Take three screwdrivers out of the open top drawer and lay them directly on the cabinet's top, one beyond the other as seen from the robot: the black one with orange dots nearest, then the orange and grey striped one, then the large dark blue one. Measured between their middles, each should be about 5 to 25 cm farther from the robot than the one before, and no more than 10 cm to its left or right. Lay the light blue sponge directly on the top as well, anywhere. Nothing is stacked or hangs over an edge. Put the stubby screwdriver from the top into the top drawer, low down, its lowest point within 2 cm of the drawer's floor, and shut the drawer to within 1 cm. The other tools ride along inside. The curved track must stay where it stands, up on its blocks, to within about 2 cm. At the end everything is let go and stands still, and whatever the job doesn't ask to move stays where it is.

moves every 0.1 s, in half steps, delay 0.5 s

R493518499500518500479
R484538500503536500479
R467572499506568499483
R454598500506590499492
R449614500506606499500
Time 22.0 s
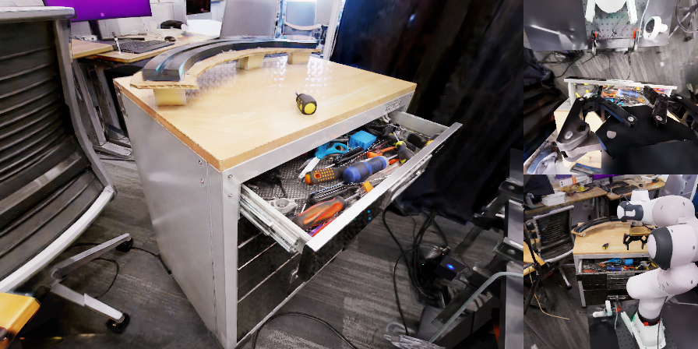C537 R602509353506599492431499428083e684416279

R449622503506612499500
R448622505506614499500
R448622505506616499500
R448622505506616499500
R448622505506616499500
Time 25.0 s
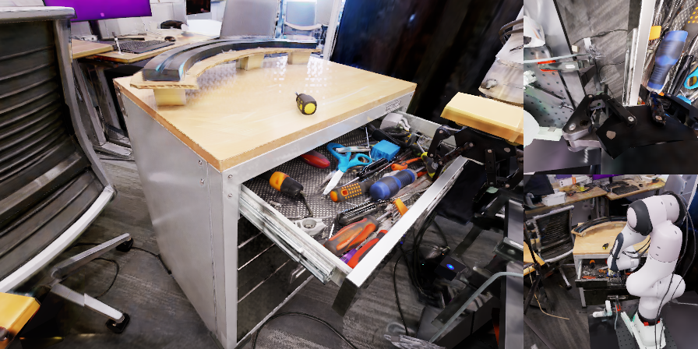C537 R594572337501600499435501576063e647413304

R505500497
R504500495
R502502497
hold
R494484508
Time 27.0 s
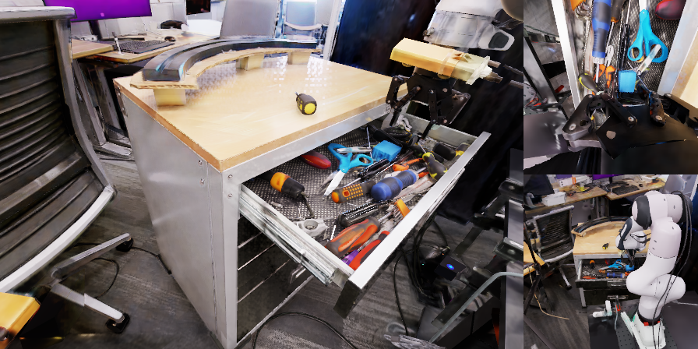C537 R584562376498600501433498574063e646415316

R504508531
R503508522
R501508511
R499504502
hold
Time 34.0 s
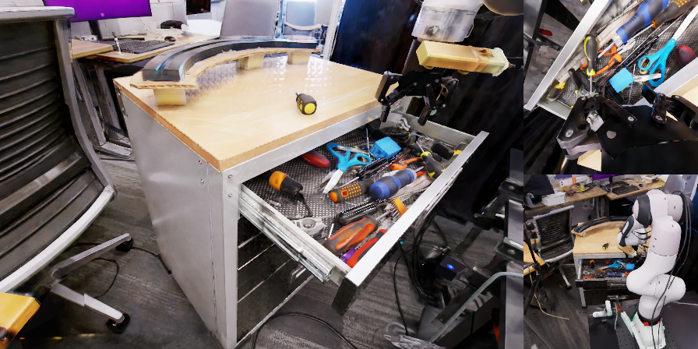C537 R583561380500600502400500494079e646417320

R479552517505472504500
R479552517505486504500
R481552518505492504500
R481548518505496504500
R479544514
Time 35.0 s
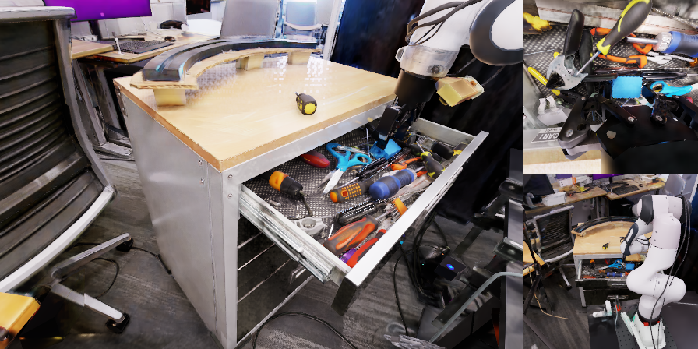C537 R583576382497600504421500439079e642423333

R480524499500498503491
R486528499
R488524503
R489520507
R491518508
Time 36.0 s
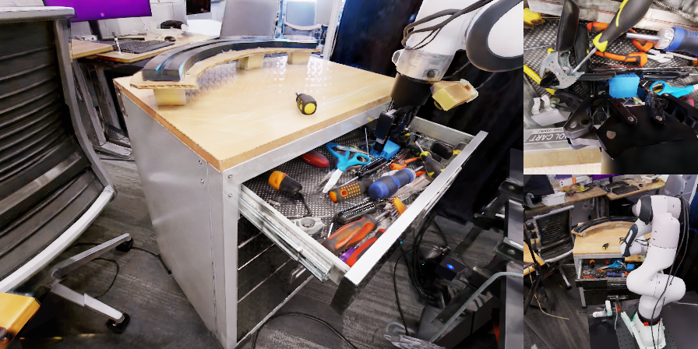C537 R580577382496600505422500438058e640424334

R515356491
R518358487
R524376483504498495500
R526418480504498495500
R526454480504498495500
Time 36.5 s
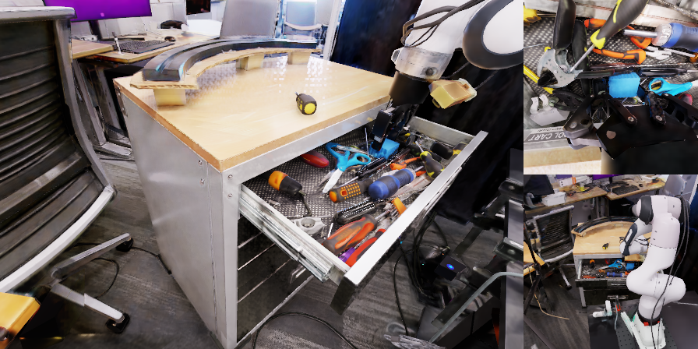C537 R579573383494600504420498439058e642422332

R524476483
R520486485
R516486487
R514484488
R513484490
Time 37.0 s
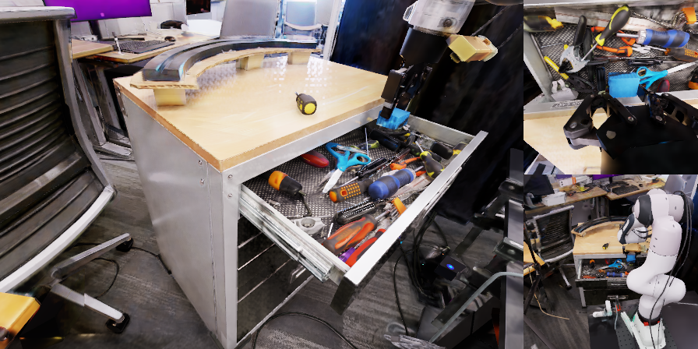C537 R579555384494600505420498439058e647416319

R511486493
R507490495
R502496497
hold
R499504502
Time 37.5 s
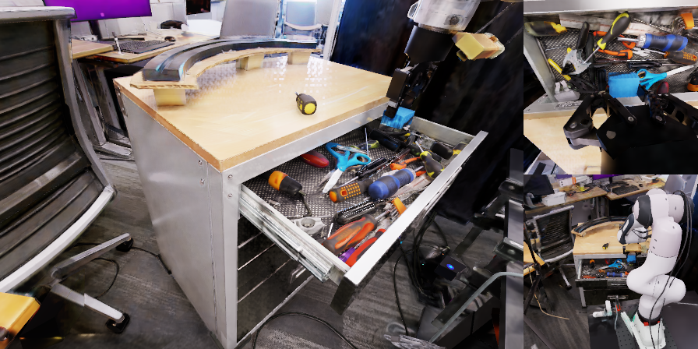C537 R581554382495600505421499439058e648415317

R498504503
R498504503
R496504502
R496504502
R496504502
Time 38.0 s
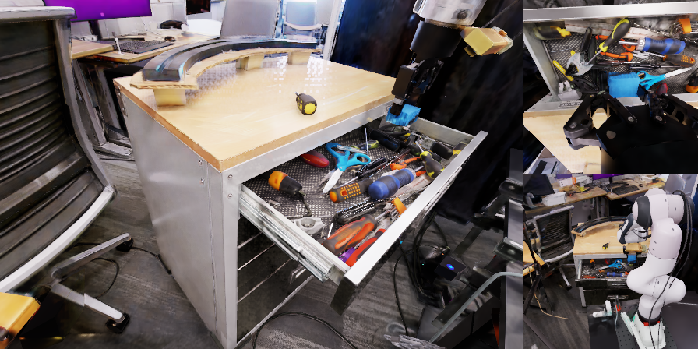C537 R582553381496600506421500439058e649414314

R496504502
R496504502
R496502502
R495502503
R495500503
R495500503
R495498503
R496498505
R498500503
hold
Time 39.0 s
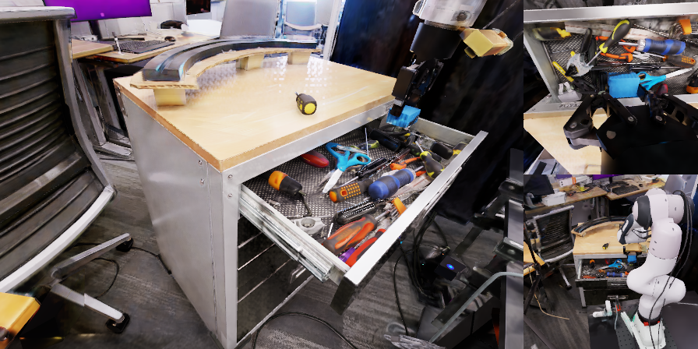C537 R582553381496600505421500439058e648414314

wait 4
R501480506
R501462508498500499500
R504428539497502498500
R512398568495504493500
R517410613495504493500
R521434644494504495500
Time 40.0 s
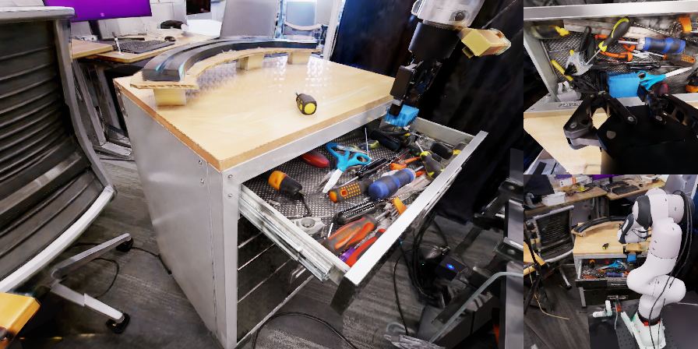C537 R581553382495600505421500439057e649414315

R520470664492504494500
R519500676491504493500
R511526662491502493500
R505538645491502493500
R499548594492500494500
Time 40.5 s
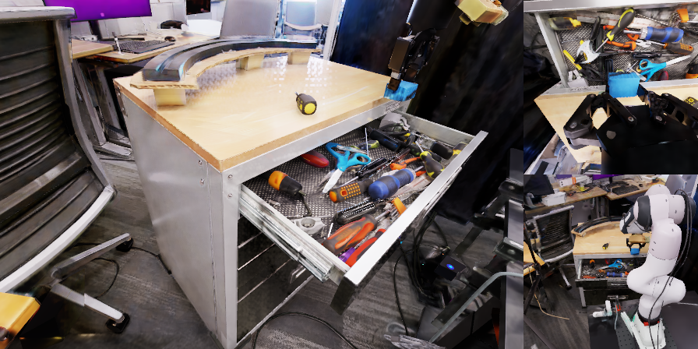C537 R582539397496600505420500440057e649415317

R496550550495500493500
R496542518497498495500
R499532502499498494500
R500514500
R498502503
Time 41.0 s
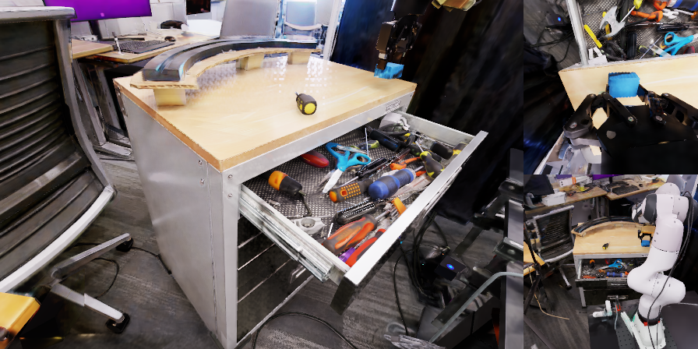C537 R586541425498600501418499443057e648421334

R498498503504500495519
R498498503504500495519
R498498503502500497516
R498498503502500497507
R496498502
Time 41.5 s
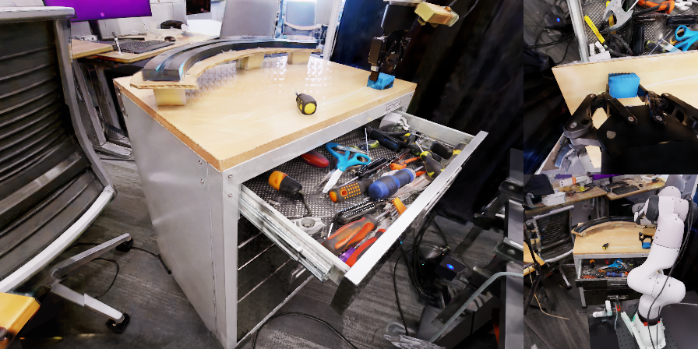C537 R586548426499600498418498442059e646426341

hold
hold
hold
hold
hold
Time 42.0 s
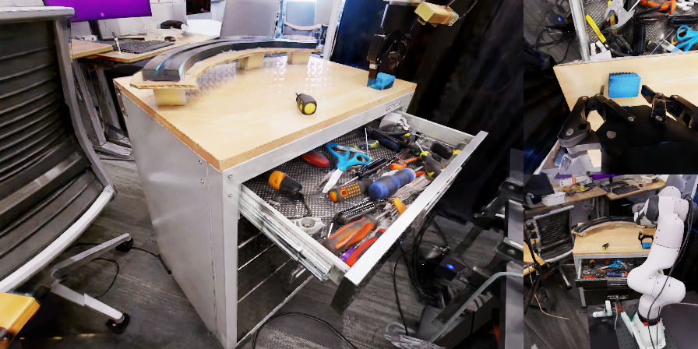C537 R586548427500600499419499441077e646426341

hold
R504480498
R504462495
R501430470500510500500
R496402443500518500500
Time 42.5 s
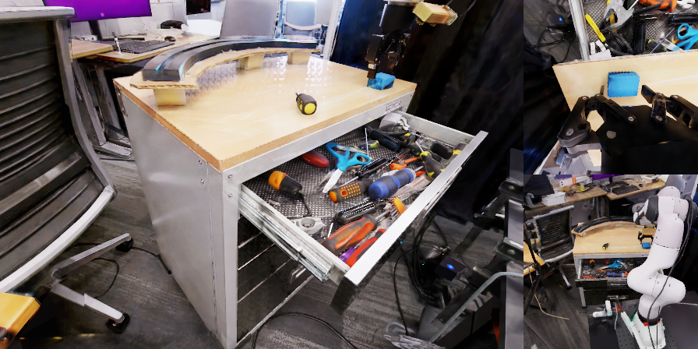C537 R585547427500600500418500442077e646425340

R476418392498540499466
R458446347497560500466
R449480314497572500470
R449502301497578500479
R454508305499582502489
R456508314503582502500
R457508320503584502500
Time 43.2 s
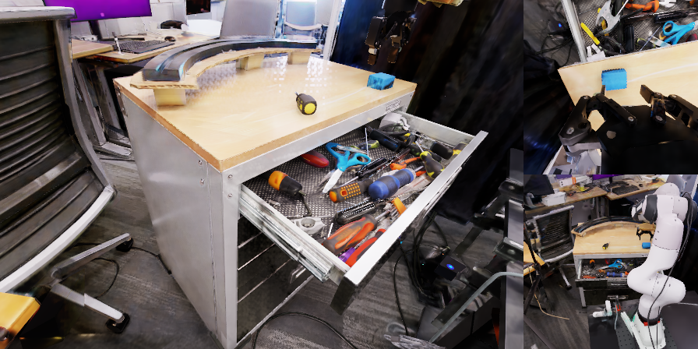C537 R580536420500600501410501456064e646422333

R457508323505584504500
R456510324503586505500
R456512327503586505500
R460538338502592504500
R463562350502598504500
